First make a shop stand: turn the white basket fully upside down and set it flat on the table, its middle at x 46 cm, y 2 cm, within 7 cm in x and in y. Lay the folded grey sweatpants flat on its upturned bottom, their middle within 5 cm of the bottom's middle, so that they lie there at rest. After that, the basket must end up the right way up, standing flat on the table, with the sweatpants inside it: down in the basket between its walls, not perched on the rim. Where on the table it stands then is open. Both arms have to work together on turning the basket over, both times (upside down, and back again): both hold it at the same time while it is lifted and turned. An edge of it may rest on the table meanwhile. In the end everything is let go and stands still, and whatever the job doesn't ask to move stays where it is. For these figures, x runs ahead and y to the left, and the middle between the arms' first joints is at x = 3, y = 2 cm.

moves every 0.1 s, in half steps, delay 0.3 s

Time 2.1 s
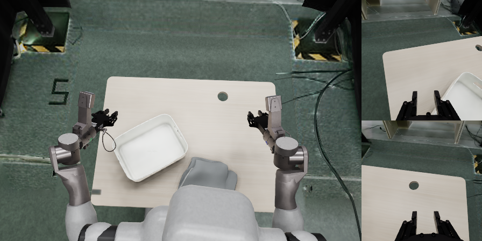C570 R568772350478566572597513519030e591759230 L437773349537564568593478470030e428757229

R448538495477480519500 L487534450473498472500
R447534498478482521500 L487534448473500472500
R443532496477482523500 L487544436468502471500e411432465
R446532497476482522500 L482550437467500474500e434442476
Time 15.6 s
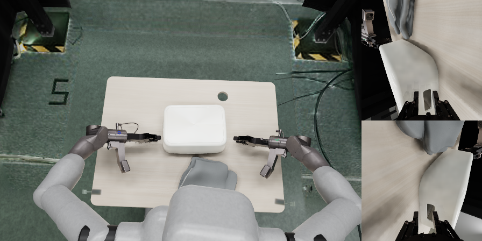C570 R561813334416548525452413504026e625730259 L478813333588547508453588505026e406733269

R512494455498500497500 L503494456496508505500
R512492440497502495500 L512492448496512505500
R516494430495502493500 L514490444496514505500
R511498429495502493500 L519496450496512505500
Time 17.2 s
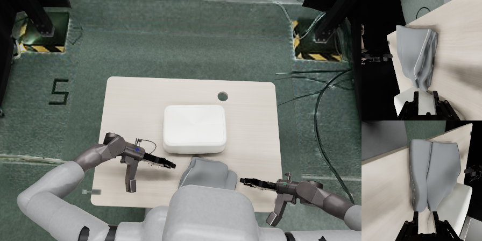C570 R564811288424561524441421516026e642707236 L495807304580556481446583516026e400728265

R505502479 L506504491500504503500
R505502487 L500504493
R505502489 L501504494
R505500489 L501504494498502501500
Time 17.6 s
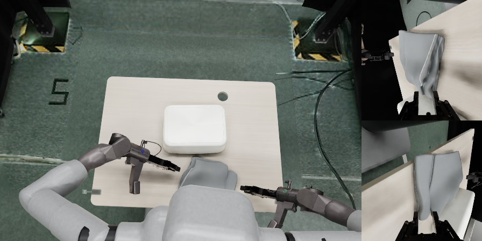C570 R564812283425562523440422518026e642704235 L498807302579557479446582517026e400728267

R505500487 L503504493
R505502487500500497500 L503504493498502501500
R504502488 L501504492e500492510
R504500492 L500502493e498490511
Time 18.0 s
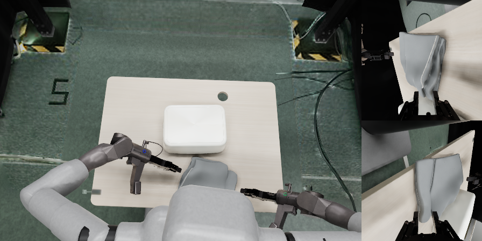C570 R564812280425563523440422518026e642703234 L499807301579557477446582518026e401728268

R506502498 L493504497
R506502501 L491506501
R506502501 L494506502
R506502501 L494506502
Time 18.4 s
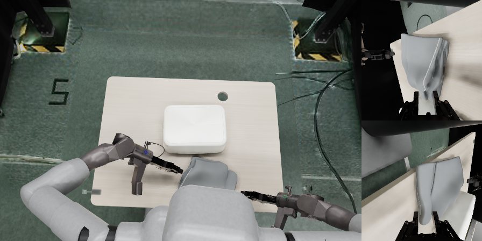C570 R564812279426563523440422519026e643702234 L500806300579557476446582518026e401727269

R506502501 L496504501
hold
hold
hold
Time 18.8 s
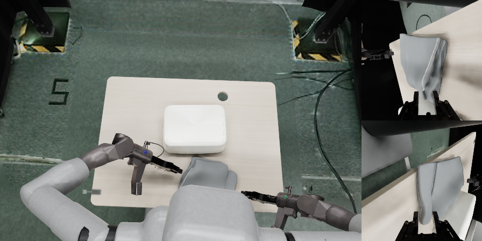C570 R564812279426563523439423518026e643702234 L500807300578557476445582518026e401727269

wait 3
R489510505499500498506 L512514496500502503540
R477522509499500498506 L523528494500502503540
R465528513 L534532489498500501531
R464530515 L534538486498500501512
R478518511 L522522487
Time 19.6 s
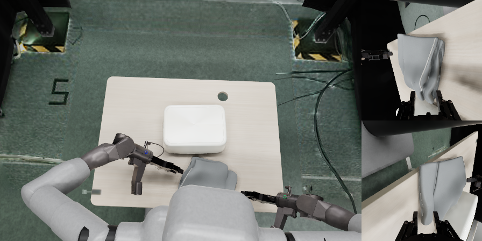C570 R564814279427564523439423519029e642704234 L501809300578559476444581518048e402728269

R483510510 L521514488
R480514509 L525516490
R477508509 L531510485
R483504507 L528504488
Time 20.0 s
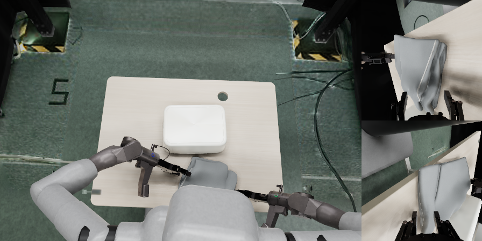C570 R558819281427564523439423519031e641711236 L506815299577559476444581518070e406732271

R491504504 L520500491
R491504504 L519498492
R492504503 L519498492
R500500500 L500500500
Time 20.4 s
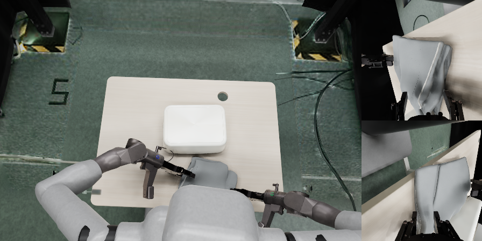C570 R555820282426563523439423519031e640713236 L510817297577559476443580518070e408734271

L500500500
hold
hold
hold
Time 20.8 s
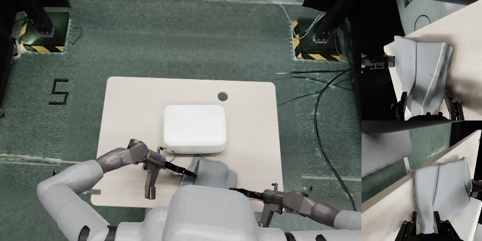C570 R555819282427564523439423519031e640713236 L511816297577559476444581518070e409735271

R496502501 L509498496
R492502503 L515498494
R494502502 L513498494
R494502502 L513496494
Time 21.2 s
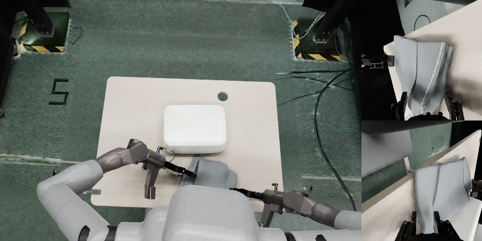C570 R555819282427564523439423519031e640713236 L512816297577559476444581518070e409735271

R491502501 L513496494
R490502503 L517496493
R492502503 L515494494
R494502502 L514494495
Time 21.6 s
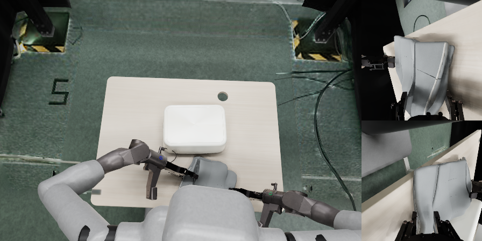C570 R553819282427564523439423519031e640713237 L513817296577560476443580518070e409735271

R492502503 L511496495
R494502502 L509496496
R496502501 L508496497
R496502501 L506498498
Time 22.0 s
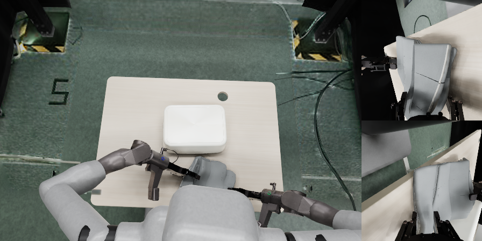C570 R553820283427564523439423519031e639714237 L515816295577559476443580518070e410736272

R496502501 L503498498
R497502500 L503498498
L503498498
hold
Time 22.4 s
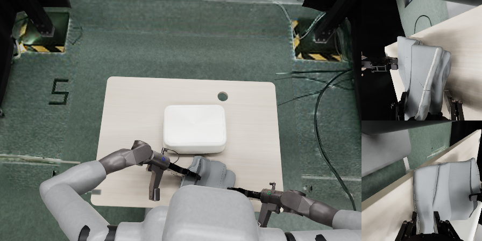C570 R552820283427564523439423519031e639714237 L516816295577559476444581518070e410736271

hold
hold
hold
hold
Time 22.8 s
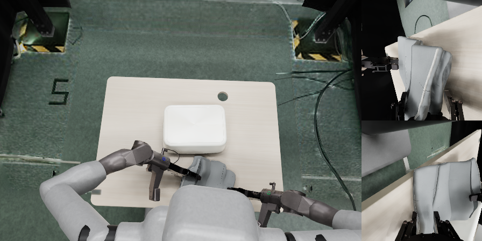C570 R552820283427564523439423519031e639714237 L516816295577559476444581518070e410736271

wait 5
R497502500500500500469 L500500500500500500460
R497502500500500500469 L500500500500500500460
R494498502500500503482 L497504500501500502460
R494498502500500503491 L497504500501500502460
R494496502501500502491 L497504500501500502460
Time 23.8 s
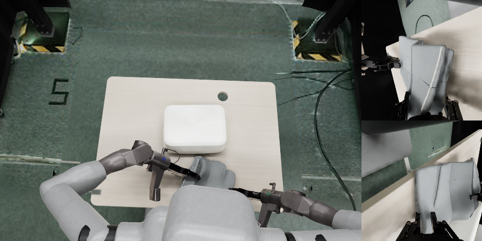C570 R553820282427565523438424519010e639714237 L516815295577558476444581518053e410736271

R495496503501500502491 L497504500501500502460
R495496503 L496504501501500502460
R495496503 L496504501
R495496503 L497504500
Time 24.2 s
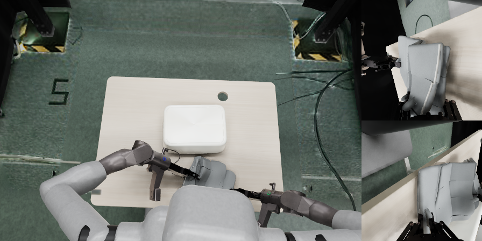C570 R553821282427565523438424519010e639715237 L516815295577559476444581518049e410736271

R495488503 L497496500
R495480503 L497488500
R495458503 L497466500
R498444504 L497448500
R501462504 L500462503
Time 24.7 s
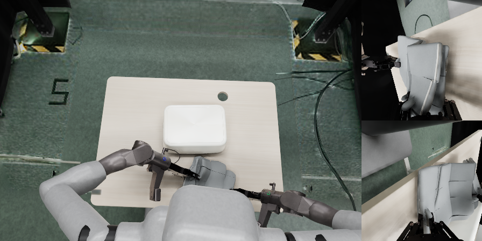C570 R552820282427564523439423519010e640714237 L516815295577559476444581518048e409736271

R503488505 L499486506
R504498502 L496498505
R505500504 L496498505
R505500504 L496498505
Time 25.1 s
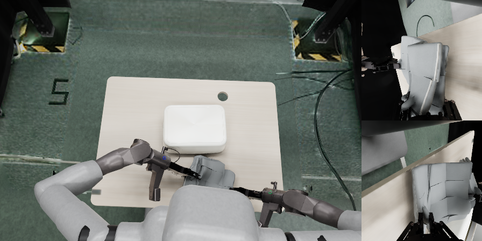C570 R551812282426564523439423519009e641709236 L517808294577559476444581518048e407734271

R505500504 L496498505
R504500502 L497498502
hold
hold
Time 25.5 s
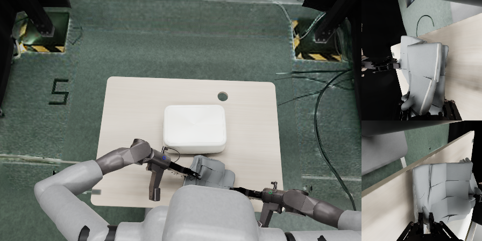C570 R552812282426564523439423519009e641709236 L516808295577559476444581518047e407733271

hold
hold
hold
hold
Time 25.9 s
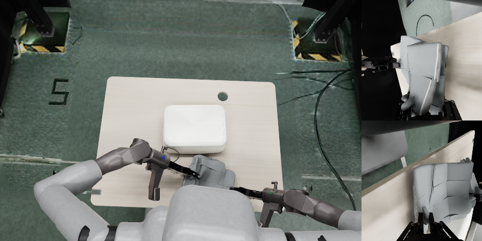C570 R552812283426564523439423519009e642707235 L516808295577559476444581518047e405732270

hold
R502468506500494500492 L501470494500492500490
R503438510500486500492 L500438490500486500490
R504408517502480499492 L500408486502480499490
R504392517502476499492 L501394480502476499490
R502398530503476500492 L497400492502478499490
R497412544503480500492 L493414507502482499490
R491446563503488500492 L488448538502488499490
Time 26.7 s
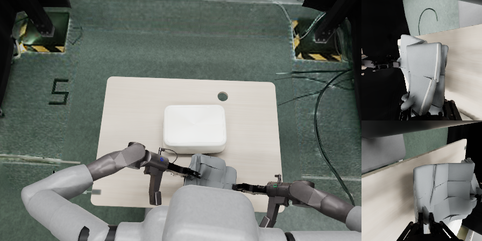C570 R553795284424564512437423511009e643701235 L516791292579559487441580510047e399726265

R486472574503492500492 L484476558502494499490
R484486570 L484492560501494502490
R482492572 L486494564
R482500572503498500492 L486500566
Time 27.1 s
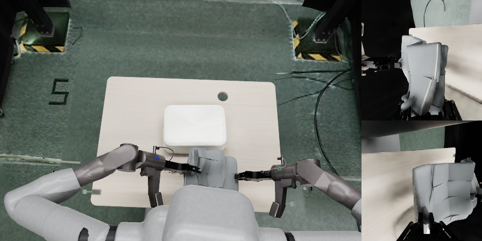C570 R552784293423564504436423505009e643699236 L514779296581558494442581504047e394720262

R481500577 L485502572e518518519
R487498554 L490500549e514516510
R487498554 L490502549
R485502562 L487504558498498501490
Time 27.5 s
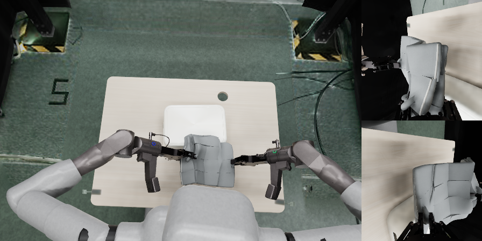C570 R549783308423564503436423504009e640710245 L510779311581559496441581504047e396721266

R481500577503498500492 L485502572
R487500554 L491500550
R487500554 L491502550502498499490
R485502562 L488502560
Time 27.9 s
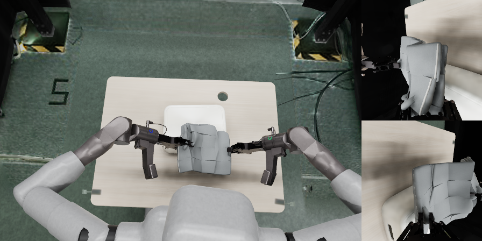C570 R546783320423564503436423503009e635717253 L508779322580559496441580503047e399723270

R482500574500498500492 L484502570500496500490
R487500551 L490500549
R487506551e474494550 L490506549
R486514556e467492558 L488510555
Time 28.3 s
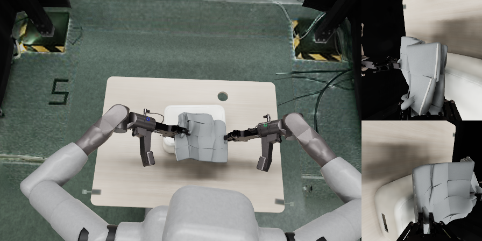C570 R543784332423564502437423502009e629721263 L505779334581559497441581502047e403724275

R489510557 L489510557
R492518540 L492520540e518494526
R494528526500498500492 L496528525e514492520
R494528516e479492529 L494532516500498503490
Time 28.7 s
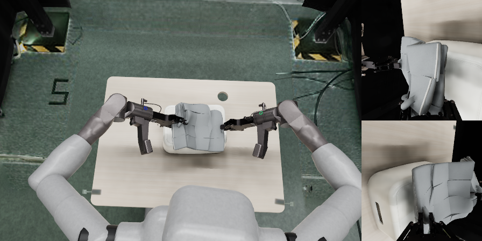C570 R541785342423563502437423502009e623721272 L502781344581559498441581502047e407725280

R495524511e488484525 L497528510
R502522506 L498524504
R501520502 L498524501
R500518503 L500522500e501488509
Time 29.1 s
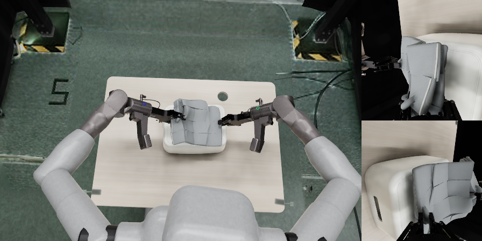C570 R540790346422563502437422501009e619722277 L501785348581559499441581502047e410724283

R500518500e495488513 L499520498e500484510
R499512498e498482514 L496514498
R501510502 L497514500
R501512504 L498516501
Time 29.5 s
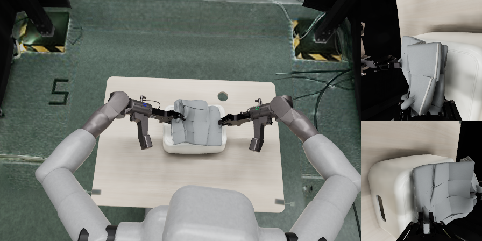C570 R540793347422563501437422502009e618721279 L501788348581558499442581501047e411724284

R501512502 L498514501
R500506500 L499510498e499490506
R500506497e499490506 L500508497e498490504
R499506498e499490506 L500506497
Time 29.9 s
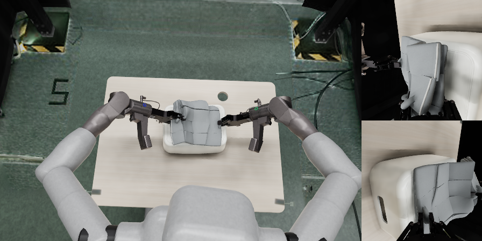C570 R540794347422563501437422501009e617719281 L501790349581559499441581502047e411723285

L500506497
L499506498
L500504497
L500504497
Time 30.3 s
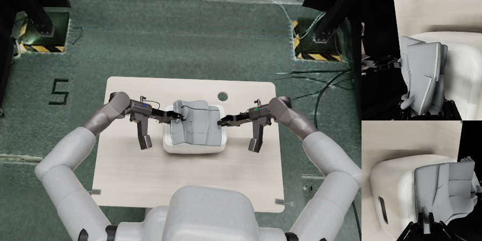C570 R540795347423563501437423501009e617718281 L501790349581559499441581502047e411723286

hold
hold
R502498499500498500524 L499502498500498500524
R503498500500498500524 L499500498500498500524
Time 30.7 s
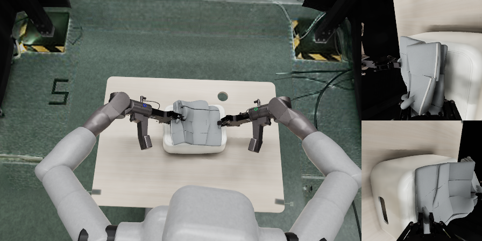C570 R540795347423563501437423501009e617718281 L501790349581559499441581502047e411723285

R507498500500500500518 L491498501500500500520
R512500496 L486494505
R525500497e510478503 L475494506
R529498496e509474506 L466492504e483476500
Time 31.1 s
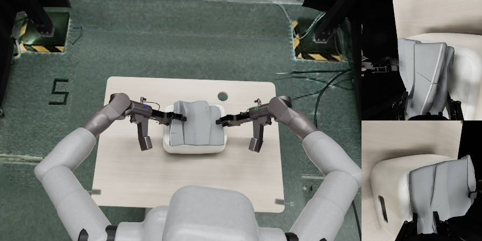C570 R540795348423563501437423501031e617717282 L501791348581559499441581501070e411722285

R537488501 L456482507e477468499
R532482500 L451478507
R519484499 L467482506
R518480497 L466478504
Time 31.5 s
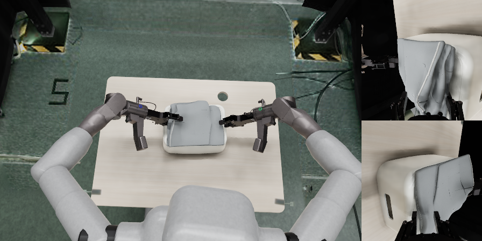C570 R546794347423564501436423501031e619715282 L495790348581559499441581501070e409720285

R520472498 L455468502
R519474499e511468502 L457472508
R512482499e506470505 L473478507e486470500
R508492497 L489486505e493476505
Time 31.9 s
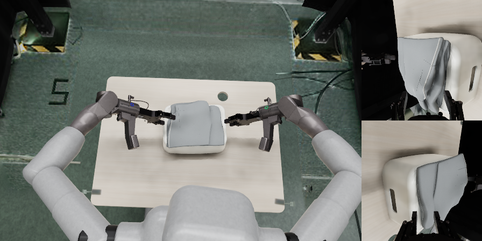C570 R550790347423564501436423501031e621712281 L487786347581559498441581501070e405716283

R502496499 L491494504
L498496504
L498496504
L498496504
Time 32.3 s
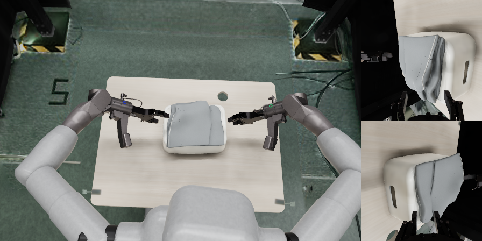C570 R552787347423563501437423501031e622708281 L484783348581559499441581501070e403713283

L498496504
L500498503
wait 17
R491512501500496500500 L513512498500498500500
R480524502499494498500 L525524494499494498500
R468534500499494498500 L537536486
R466536500500494500500 L538540485497498500500
R480524499 L526526489
R483516500e484494516 L520518491
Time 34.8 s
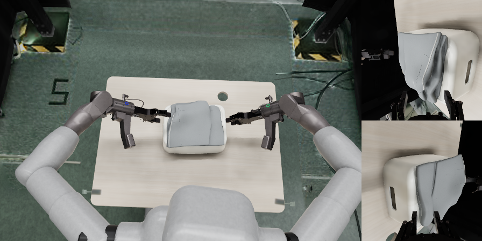C570 R548791348423564499436423499031e619709283 L487786349581558502442581500070e404714283

R481516501e484490516 L524518495e511500512
R479512498 L530516494e512498514
R483504500 L527508496
R488500501 L520502498
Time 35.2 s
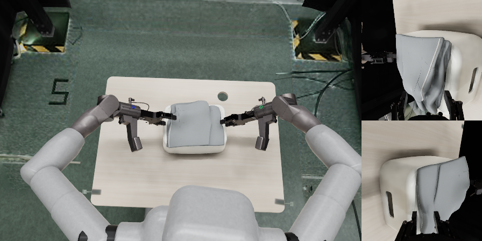C570 R544795347423564498436423498031e616711286 L493790348581558503442581498070e406716284

R490502500 L519500496
R488500501 L518500497
R487500499 L519500496
R486502498e493490510 L518500497
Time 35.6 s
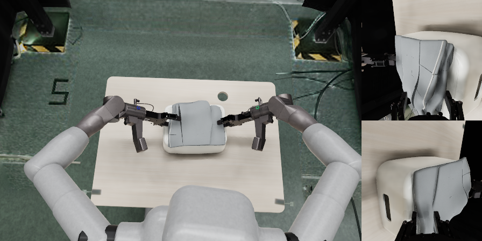C570 R542796347423564498436423498031e614710287 L496791348581559503441581498070e407716286

R489500498e493488510 L515500497
R492502499 L513500498
R492502499 L515500497
R492502499 L510500497
